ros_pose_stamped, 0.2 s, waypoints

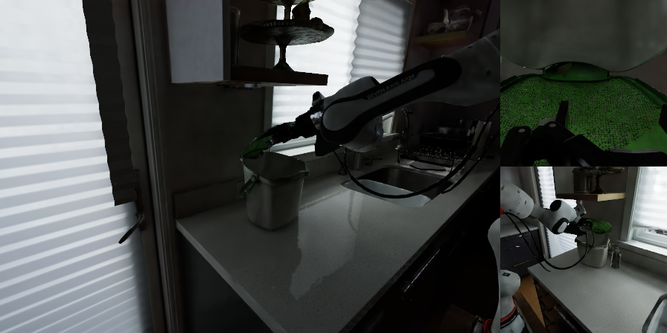R 640 63 561, 83 20 -52, -25 97 -1, 84. Camera 50 610 720, 76 -58 -29, -60 -80 2
pose: {position: {x: 0.6403, y: 0.0626, z: 0.5607}, orientation: {x: -0.112, y: 0.866, z: 0.055, w: 0.485}}
gripper: {position: 0.0840}

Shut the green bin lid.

pose: {position: {x: 0.6555, y: 0.0753, z: 0.5593}, orientation: {x: -0.056, y: 0.857, z: 0.017, w: 0.512}}
gripper: {position: 0.0836}
